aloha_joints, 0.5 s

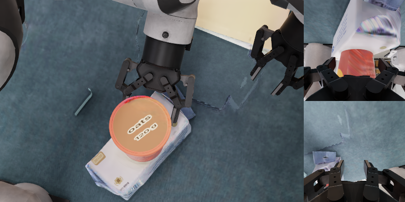R joints 25 2 -18 -134 15 110 -21, 380 -150 161, -45 17 -88, -42 -91 4, 40. L joints 7 18 -31 -130 -13 96 -65, 258 50 126, -81 -2 -58, 2 -100 0, 85. Camera 72 -11 903, 27 8 -96, 28 -96 0
[0.131, 0.322, -0.538, -2.275, -0.227, 1.677, -1.132, 1.00, 0.440, 0.043, -0.312, -2.343, 0.255, 1.921, -0.360, 0.47]

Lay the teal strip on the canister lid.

[0.152, 0.288, -0.511, -2.211, -0.134, 1.680, -1.062, 1.00, 0.440, 0.043, -0.312, -2.343, 0.255, 1.921, -0.360, 0.47]
